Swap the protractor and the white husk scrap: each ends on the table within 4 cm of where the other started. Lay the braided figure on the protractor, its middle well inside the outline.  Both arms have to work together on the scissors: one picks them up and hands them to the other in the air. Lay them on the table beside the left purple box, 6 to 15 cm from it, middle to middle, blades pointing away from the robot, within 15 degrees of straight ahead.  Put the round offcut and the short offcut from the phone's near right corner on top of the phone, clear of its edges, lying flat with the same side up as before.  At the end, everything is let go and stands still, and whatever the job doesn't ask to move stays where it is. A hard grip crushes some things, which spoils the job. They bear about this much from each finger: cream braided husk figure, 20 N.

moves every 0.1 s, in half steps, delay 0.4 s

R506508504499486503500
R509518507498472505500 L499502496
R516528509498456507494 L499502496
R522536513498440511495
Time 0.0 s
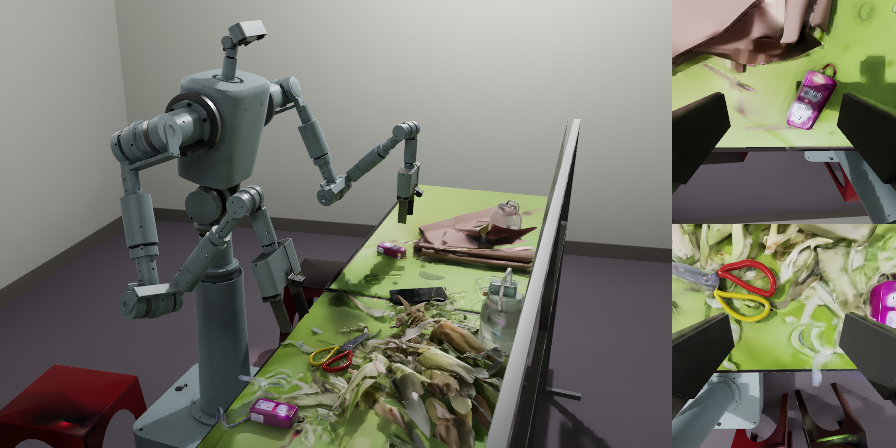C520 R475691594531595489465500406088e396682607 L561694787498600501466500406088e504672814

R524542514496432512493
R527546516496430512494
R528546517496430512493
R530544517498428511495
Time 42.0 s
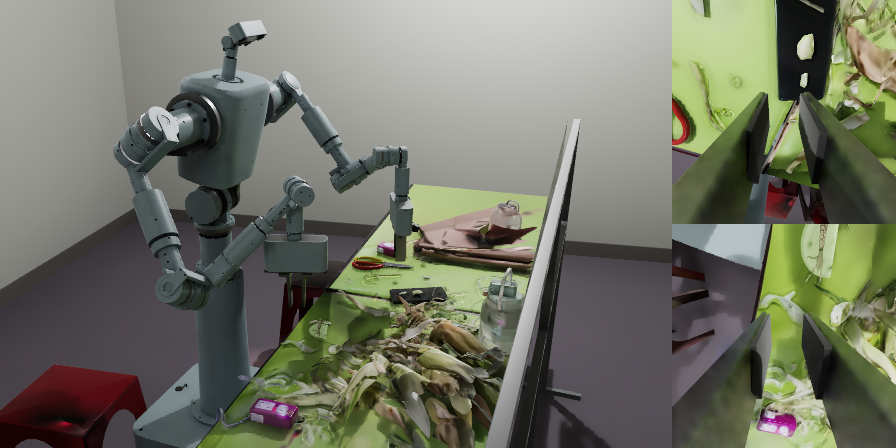C520 R475695624500600502600500495025e416671591 L547695700502600500506500400023e522646777

hold
hold
hold
hold
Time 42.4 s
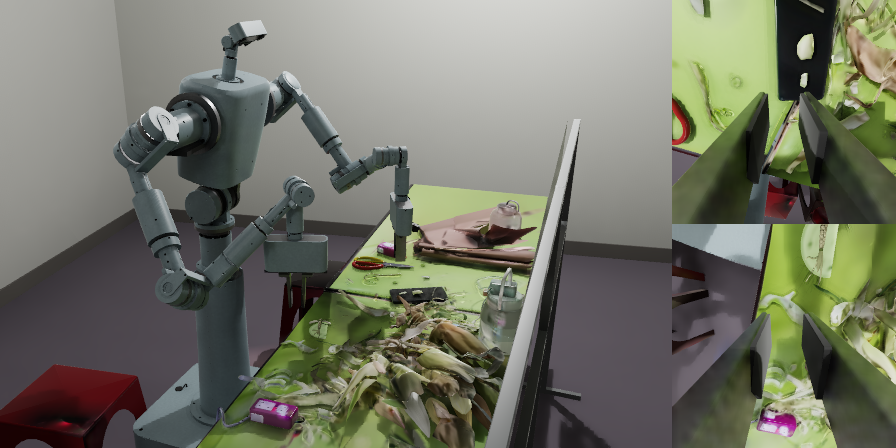C520 R475695624500600502600500495025e416671591 L547695700502600500506500400023e522646777

done
